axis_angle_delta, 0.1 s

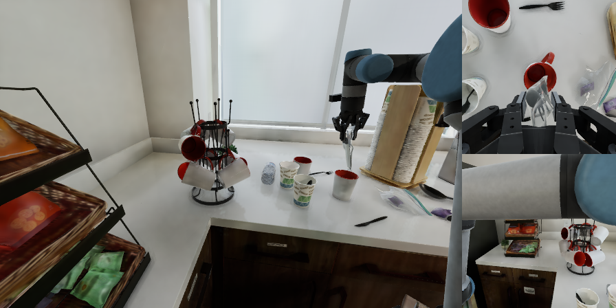R 423 -515 277, -7 -12 -99, -68 -72 14, 31. Camera 277 341 475, 62 -70 -36, -74 -67 1

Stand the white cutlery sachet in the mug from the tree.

position: -0.1 -0.4 -3.2; gripper: 0.0
